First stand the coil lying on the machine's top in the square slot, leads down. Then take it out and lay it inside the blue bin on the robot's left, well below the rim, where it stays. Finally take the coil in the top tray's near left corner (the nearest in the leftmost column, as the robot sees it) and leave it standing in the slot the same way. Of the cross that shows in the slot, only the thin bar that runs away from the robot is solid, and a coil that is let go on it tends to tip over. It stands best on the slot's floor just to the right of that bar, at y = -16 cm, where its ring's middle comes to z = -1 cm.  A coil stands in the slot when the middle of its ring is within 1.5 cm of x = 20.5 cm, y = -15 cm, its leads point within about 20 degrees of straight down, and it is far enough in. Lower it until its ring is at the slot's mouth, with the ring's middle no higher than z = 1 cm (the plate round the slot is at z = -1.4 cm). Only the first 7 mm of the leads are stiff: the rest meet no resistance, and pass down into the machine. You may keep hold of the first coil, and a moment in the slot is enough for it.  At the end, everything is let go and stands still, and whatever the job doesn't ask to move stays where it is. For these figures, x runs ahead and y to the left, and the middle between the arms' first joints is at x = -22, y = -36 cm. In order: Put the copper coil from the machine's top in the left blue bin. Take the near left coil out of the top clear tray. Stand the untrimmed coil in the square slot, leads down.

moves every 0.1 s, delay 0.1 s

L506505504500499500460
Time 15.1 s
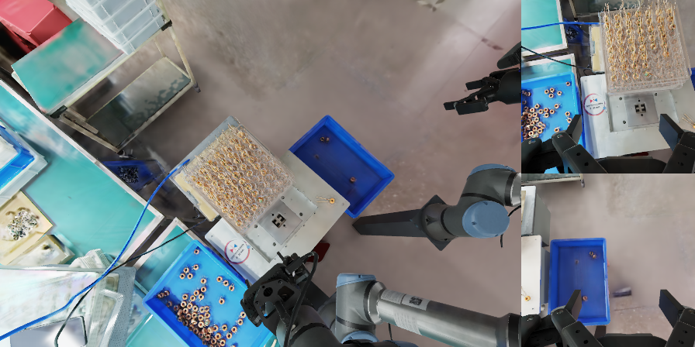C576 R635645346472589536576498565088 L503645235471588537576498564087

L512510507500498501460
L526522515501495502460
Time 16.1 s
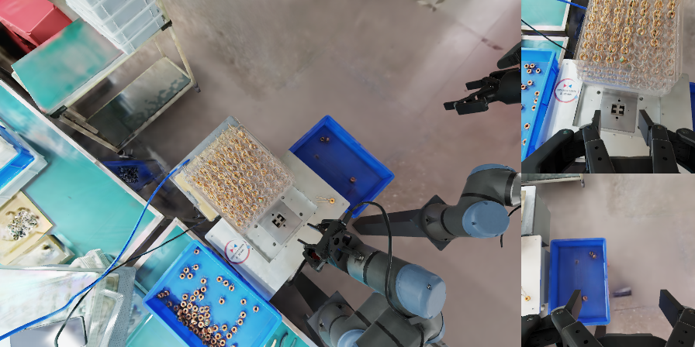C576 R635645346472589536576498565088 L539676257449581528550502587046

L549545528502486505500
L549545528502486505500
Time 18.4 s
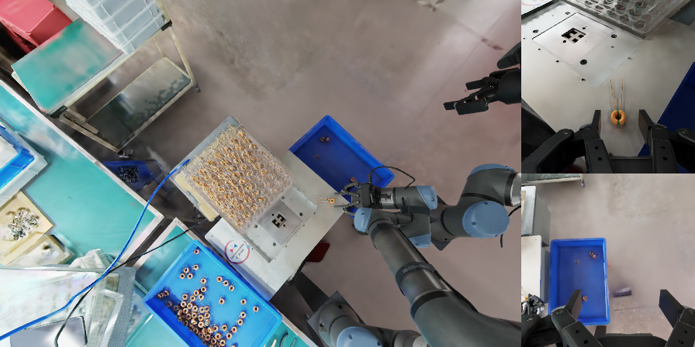C576 R635645346472589536576498565088 L576738285429570505507500600046

L494508500
L495506500
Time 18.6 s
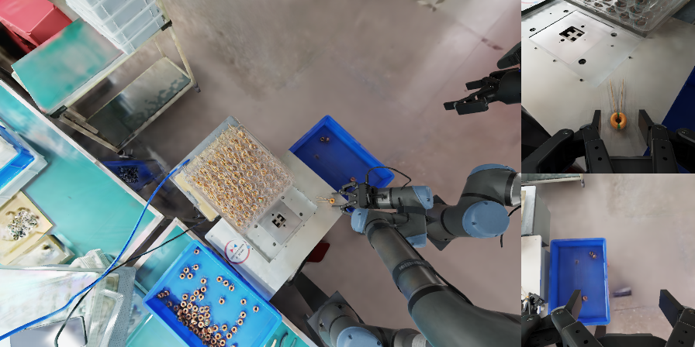C576 R635645346472589536576498565088 L575740285429570505507500600046

L498503499500500500460
L499502499500500500460
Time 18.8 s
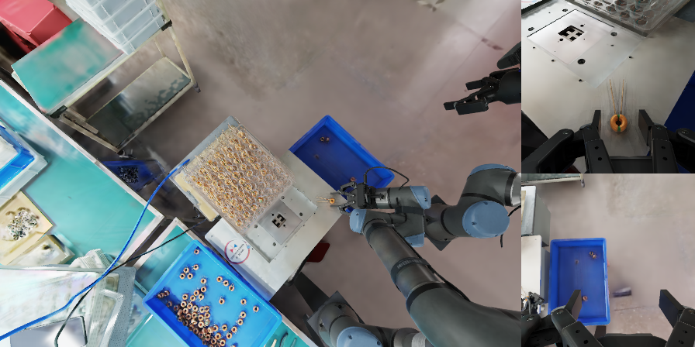C576 R635645346472589536576498565088 L575740285429570505507500600044

L500501499500500500460
L500501500500500500472
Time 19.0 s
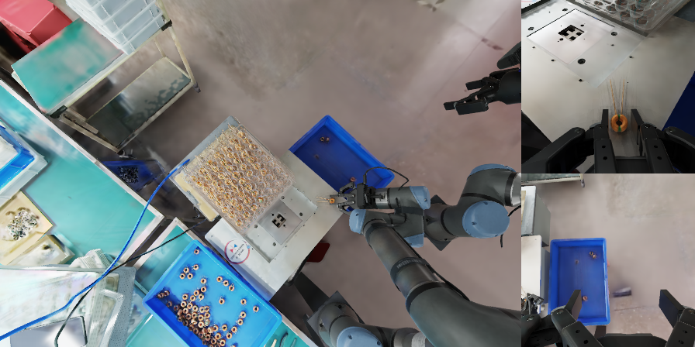C576 R635645346472589536576498565088 L575740285429570505507500600020

L500501499500500500480
L500501499500500500480
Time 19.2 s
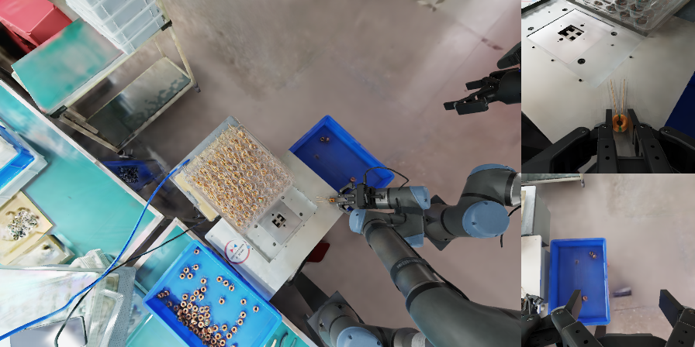C576 R635645346472589536576498565088 L575740285429570505507500600020

L499492499500500500480
L499483499
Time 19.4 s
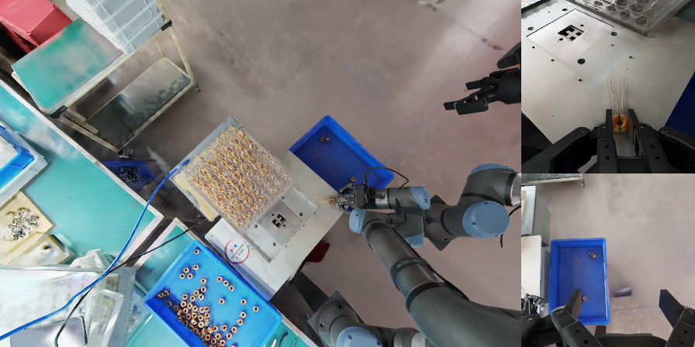C576 R635645346472589536576498565088 L575740285429570505507500600020

L495472497502498497490
L491467497504496494490
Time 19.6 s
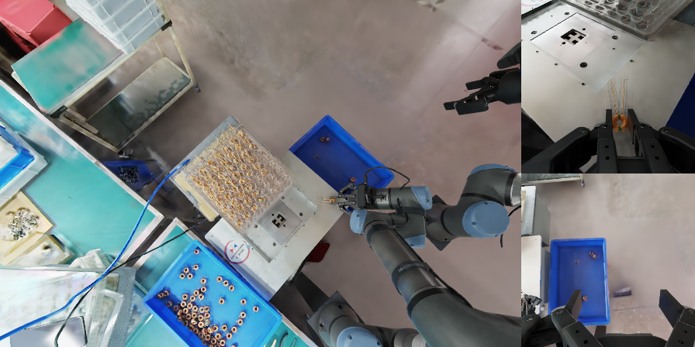C576 R635645346472589536576498565088 L574734284430572505506499600020

L484468493508491488490
L479473490510489484490
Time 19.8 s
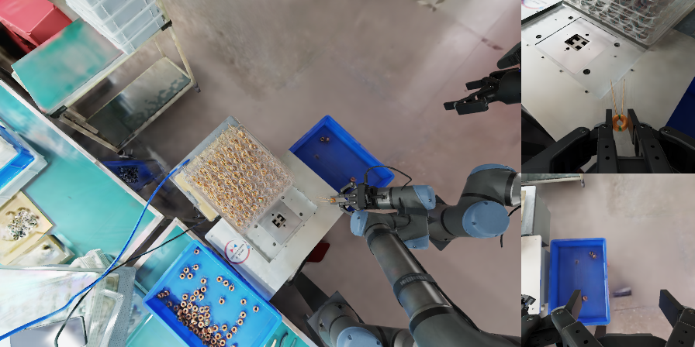C576 R635645346472589536576498565088 L571728283436577505500494600020

L474480488514484478490
L472484488516483475490
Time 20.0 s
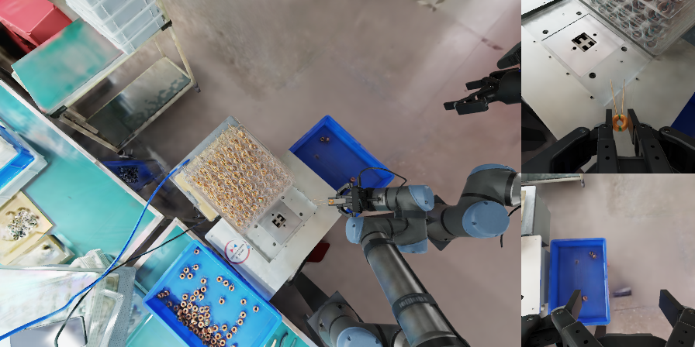C576 R635645346472589536576498565088 L566725281447585506488486598020

L470489487517481473490
L469492486517481474490
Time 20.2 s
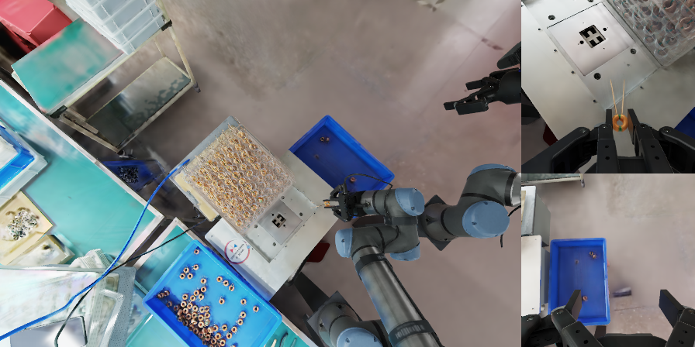C576 R635645346472589536576498565088 L560723278461592510474478594020

L468495487517481474490
L468497487517481474490
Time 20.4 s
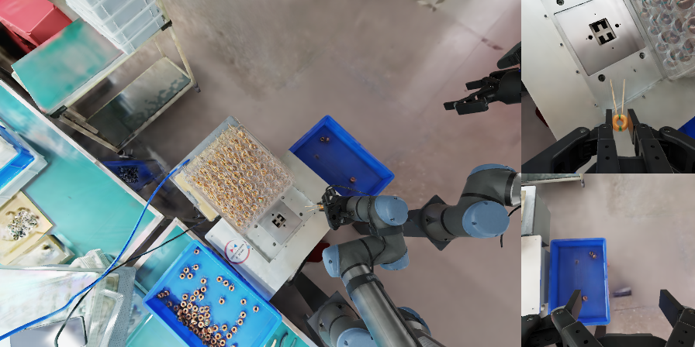C576 R635645346472589536576498565088 L554723275475595517458474587020

L467498488517481473490
L467499488517481473490
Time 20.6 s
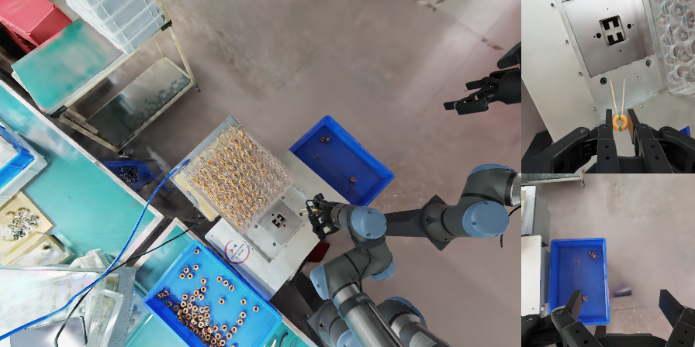C576 R635645346472589536576498565088 L548722273489596525443473578020

L467500489517481473490
L467501489517481474490
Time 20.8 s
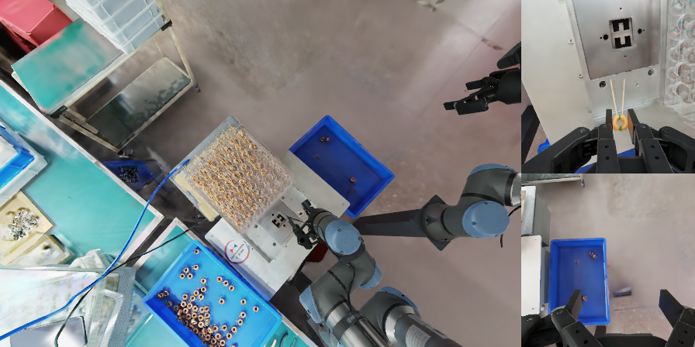C576 R635645346472589536576498565088 L544722271499595533433475570020

L467503490517481474490
L466504490517481473490
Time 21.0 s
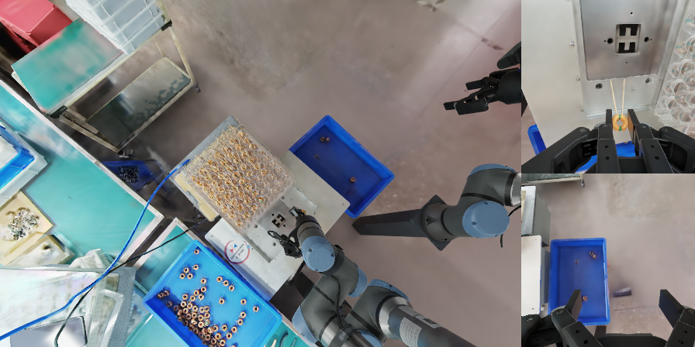C576 R635645346472589536576498565088 L536723269512588546419482556020

L467508491516482475490
L467510491514484477490
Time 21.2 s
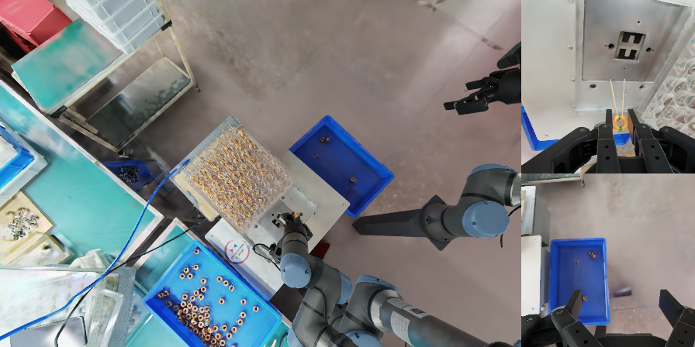C576 R635645346472589536576498565088 L531724268518582555412488547020

L473518492511488483490
L477524493508491487490
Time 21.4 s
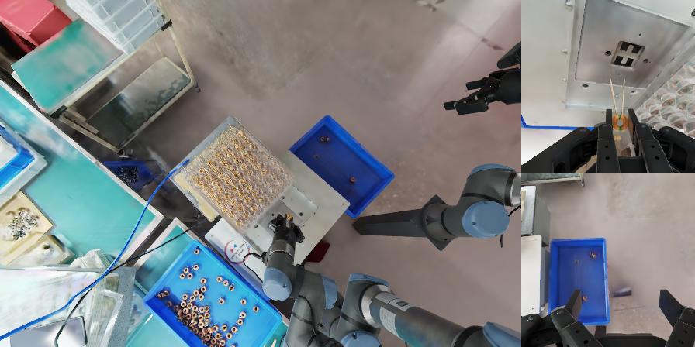C576 R635645346472589536576498565088 L526727266523574563408496538020

L486531496504495494490
L492534498502498497490
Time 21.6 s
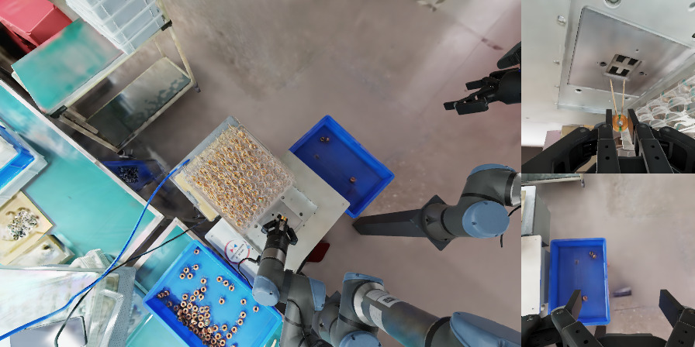C576 R635645346472589536576498565088 L522734265524571566406500534020

L498531500
L499526500
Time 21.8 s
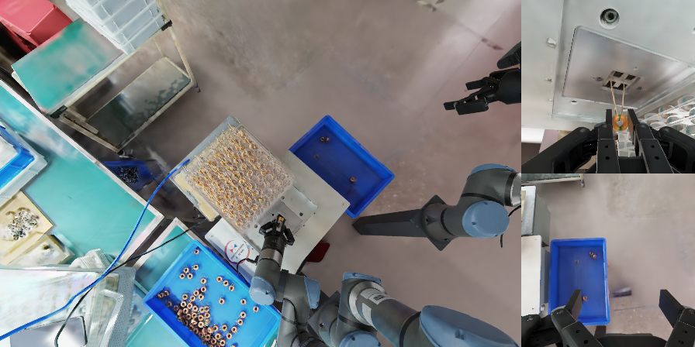C576 R635645346472589536576498565088 L522738265525570567406500534020

L500517500
L500513500
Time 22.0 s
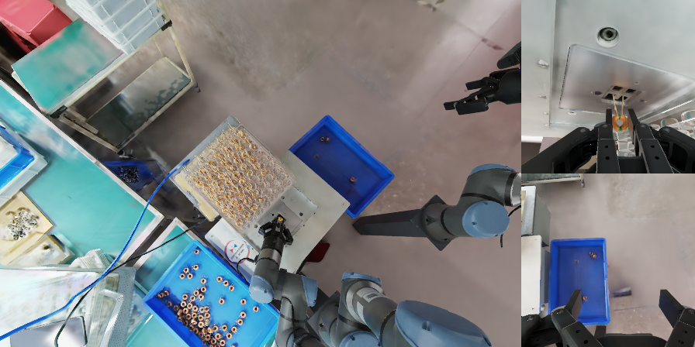C576 R635645346472589536576498565088 L522742265525570567406500534020

L500508500
L500506500
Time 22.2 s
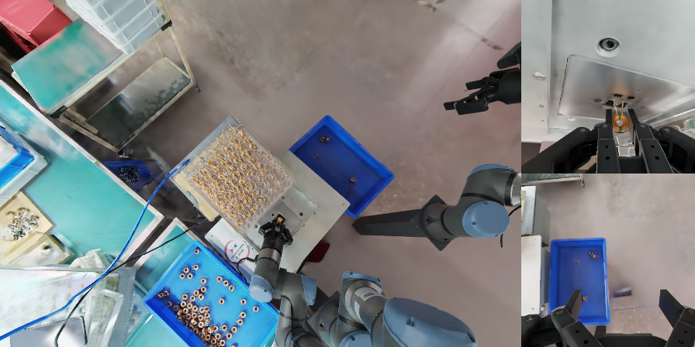C576 R635645346472589536576498565088 L522744265525570567406500534020

L500502500
hold
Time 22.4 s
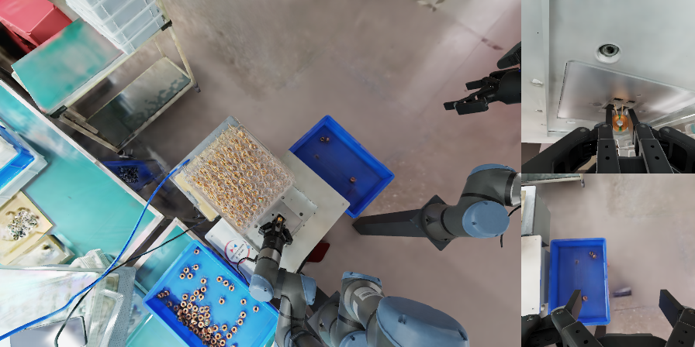C576 R635645346472589536576498565088 L522744265525570567406500534020

hold
hold
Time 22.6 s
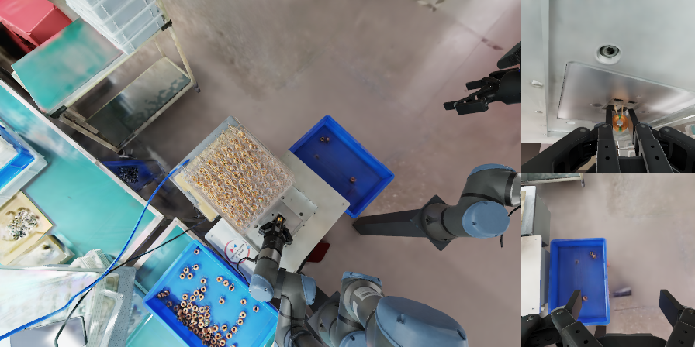C576 R635645346472589536576498565088 L522744265525570567406500534020

L499492500
L499484499
L498464497
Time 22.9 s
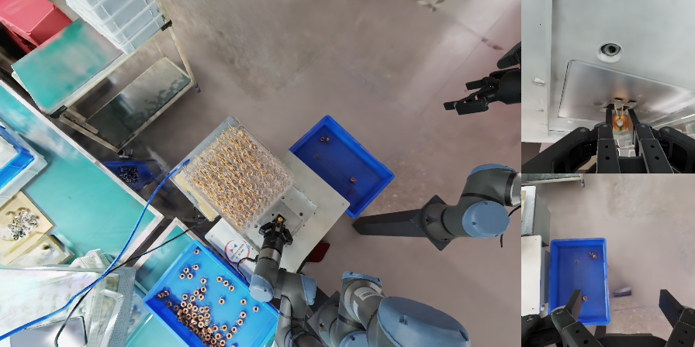C576 R635645346472589536576498565088 L522742265525570567406501534020

L496451495
L492446487497503505490
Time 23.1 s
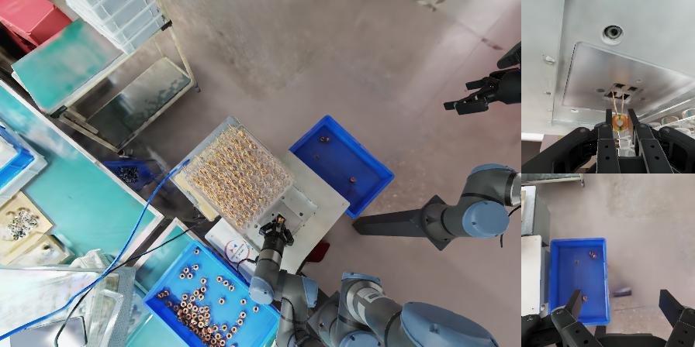C576 R635645346472589536576498565088 L522731263525571566406501535020

L489451480495505507490
L481461468490510513490
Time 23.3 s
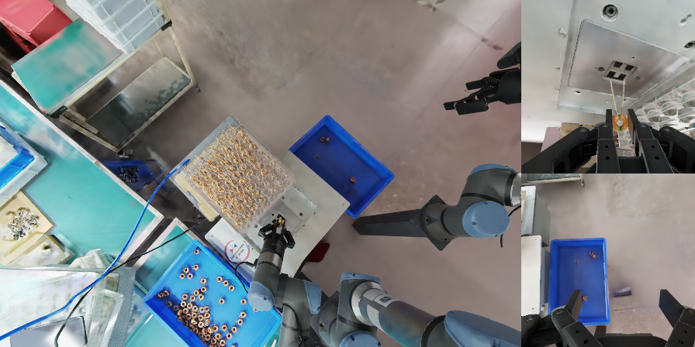C576 R635645346472589536576498565088 L521725260524573564407498537020

L475468461488513516490
L465479452484516520490
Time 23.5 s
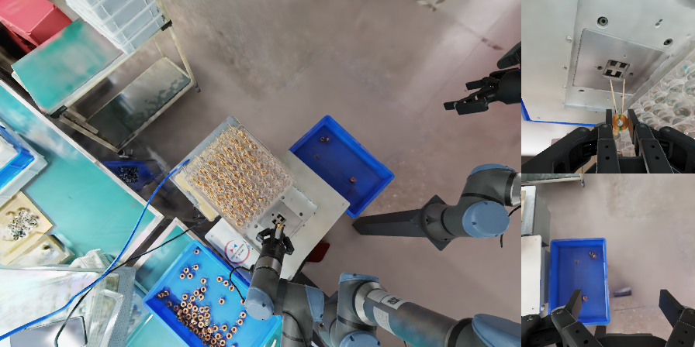C576 R635645346472589536576498565088 L517719253522580556411493545020

L458483449483517521490
L451490447482518522490
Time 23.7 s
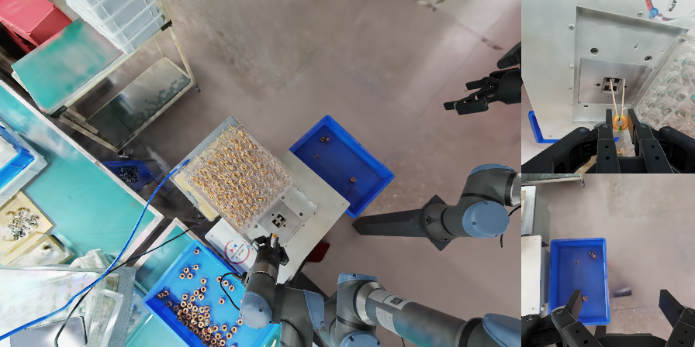C576 R635645346472589536576498565088 L510716244516588545417487555020

L449492448483518522490
L447497450483518522490
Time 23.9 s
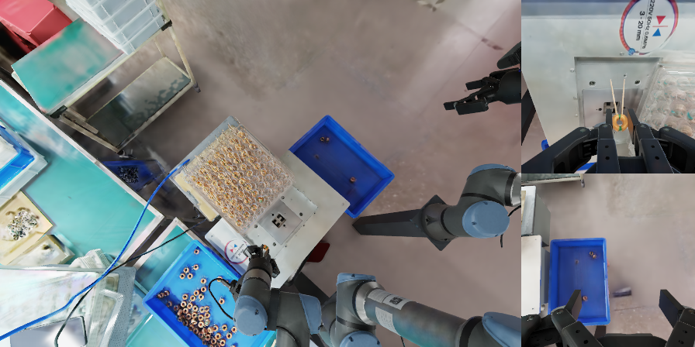C576 R635645346472589536576498565088 L499715232506595530429483568020

L446498451482518522490
L445501453482518522490
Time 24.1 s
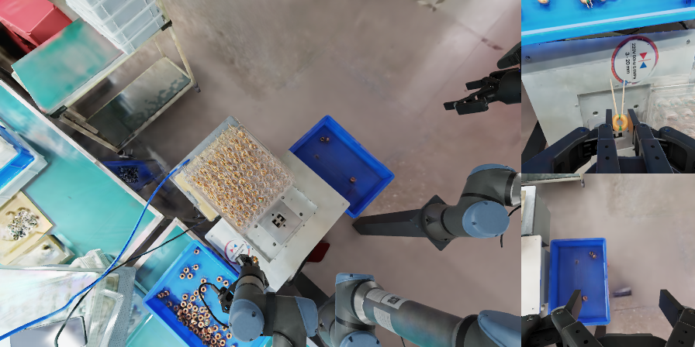C576 R635645346472589536576498565088 L489715223495598519440482578020

L444501453482518522490
L444507455482518522490
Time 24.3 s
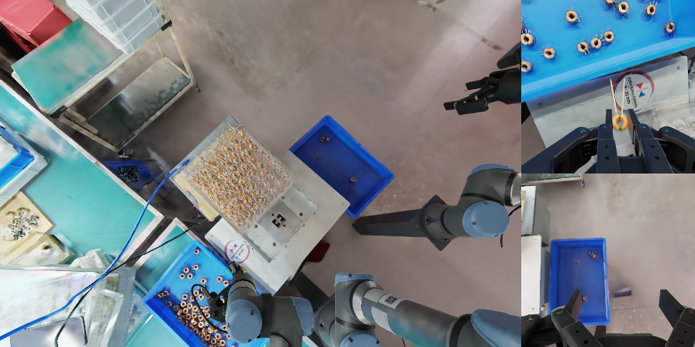C576 R635645346472589536576498565088 L478715214483598509452484586020

L445513456482518521490
L452522462483518520490
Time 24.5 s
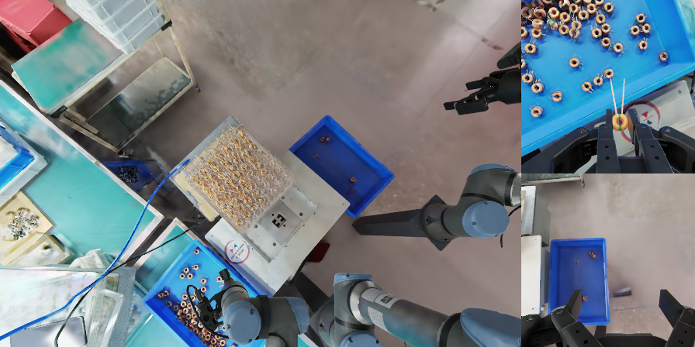C576 R635645346472589536576498565088 L468718206470595500465489593020

L459528468484517519490
L471540477487513515490
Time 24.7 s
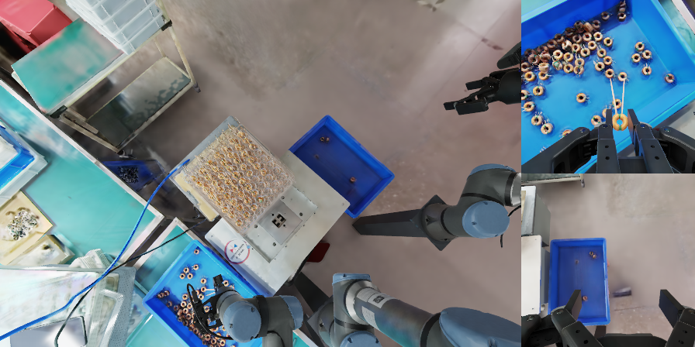C576 R635645346472589536576498565088 L463721202461592496474493596020

L478549482490510512490
L488551489495505506490
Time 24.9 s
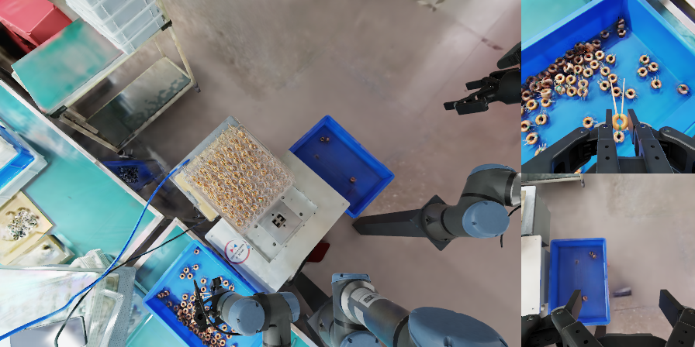C576 R635645346472589536576498565088 L458730198453588492481498598020

L494546493497503503490
L498534498
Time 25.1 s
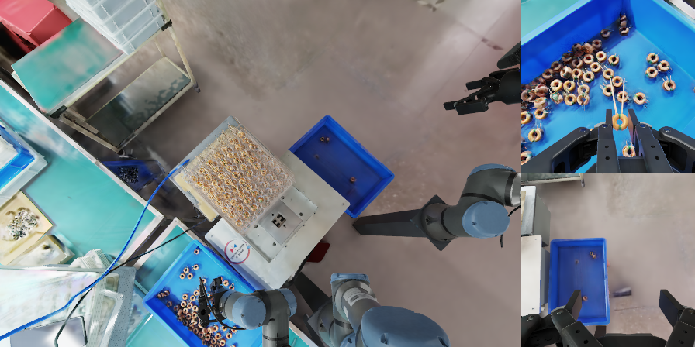C576 R635645346472589536576498565088 L457739197451587492483500598020

L499526499
L500516500
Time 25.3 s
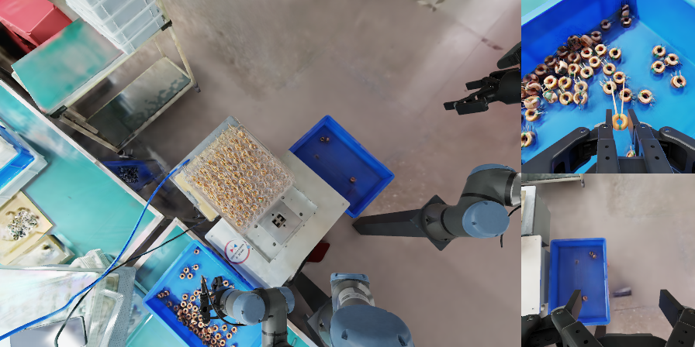C576 R635645346472589536576498565088 L457745197451587491483500599020

L500512500
L500508500
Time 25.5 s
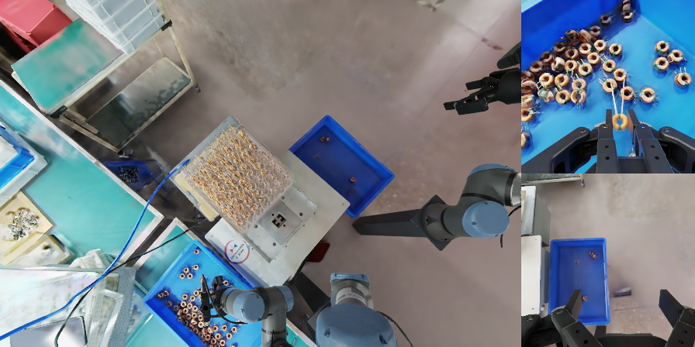C576 R635645346472589536576498565088 L457746197451587491483500599020

L500506500
L500503500500499500514
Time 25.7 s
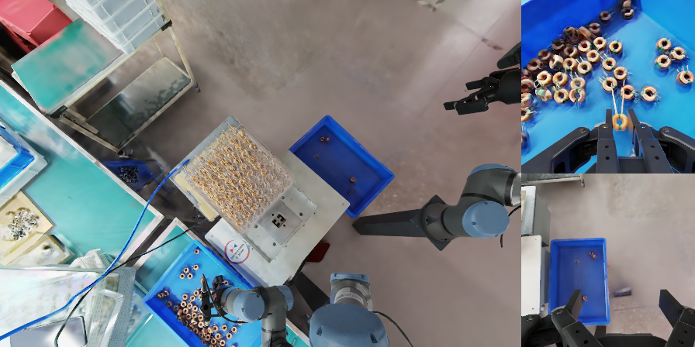C576 R635645346472589536576498565088 L457747197451587491483500599020

L500501500500499500511
L500500500500500500511
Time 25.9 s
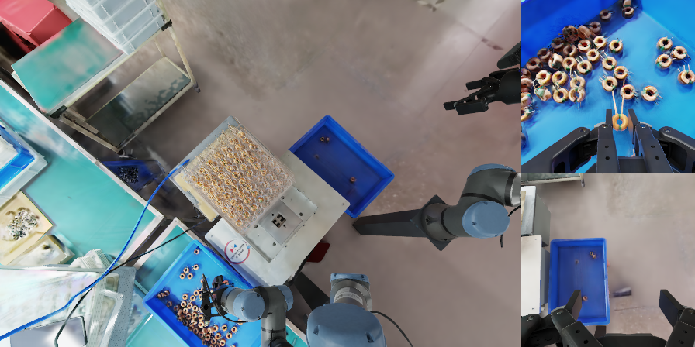C576 R635645346472589536576498565088 L457748197451587491482500598027

hold
hold
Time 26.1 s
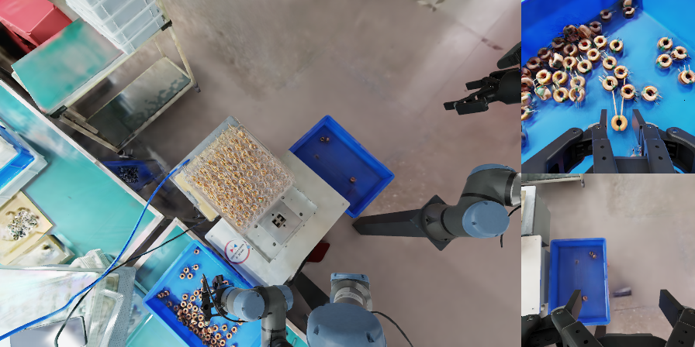C576 R635645346472589536576498565088 L457748197451587491483500599031

hold
hold
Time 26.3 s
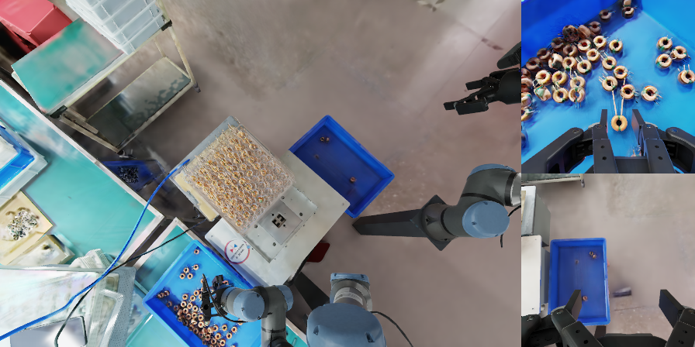C576 R635645346472589536576498565088 L457748197451587491483500599031

L500491500
L500482500
L502461502500501501495
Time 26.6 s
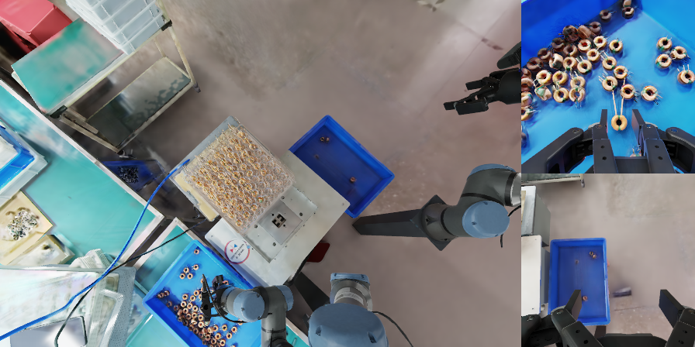C576 R635645346472589536576498565088 L457745197451587491483500599031

L503447503500501501495
L507433509501507502500
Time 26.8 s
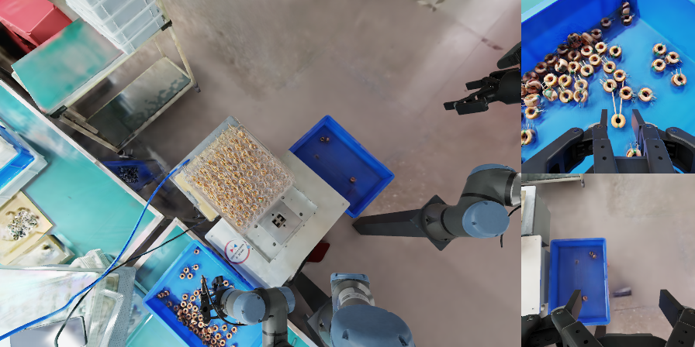C576 R635645346472589536576498565088 L458734197451587492484500599026

L510430514502512503500
L517430522503518505500
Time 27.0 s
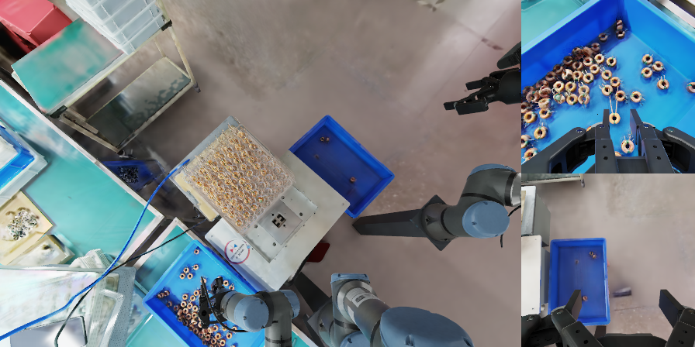C576 R635645346472589536576498565088 L460724200449586496490499600026

L520433527503521507500
L525440536503523507500
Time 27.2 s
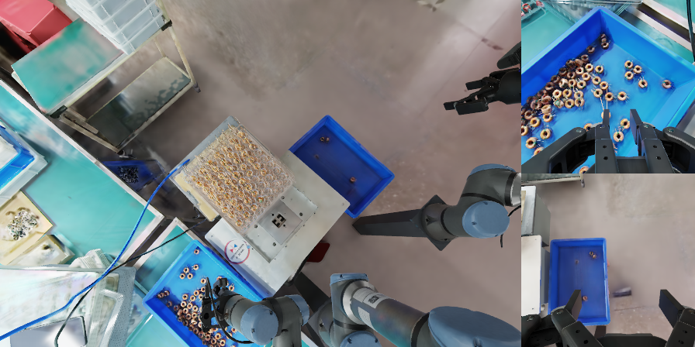C576 R635645346472589536576498565088 L463711204446584504503497600026

L529447542503524507500
L530457551503524506500
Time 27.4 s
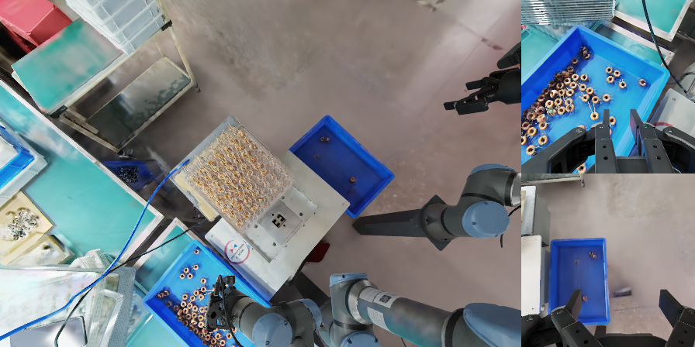C576 R635645346472589536576498565088 L469702212444582514518495598026

L528462557503524507500
L526473564503524506500
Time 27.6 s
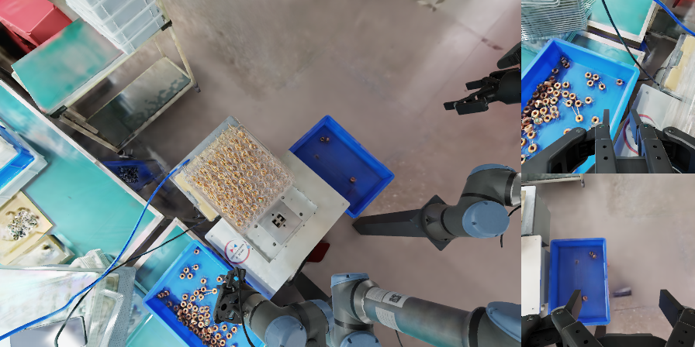C576 R635645346472589536576498565088 L474695222444579524533495594026

L525480568504524507500
L520491568503523506500
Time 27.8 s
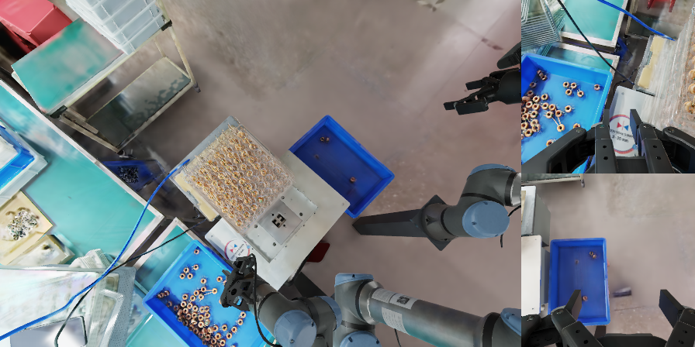C576 R635645346472589536576498565088 L478691234445576535548494588026

L517499567503522506500
L510508556502517504500
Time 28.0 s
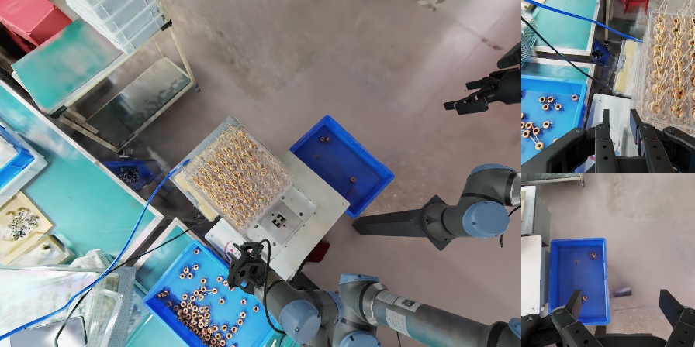C576 R635645346472589536576498565088 L482691247448573543560495580026

L506512547502512504500
L501512530501506502500
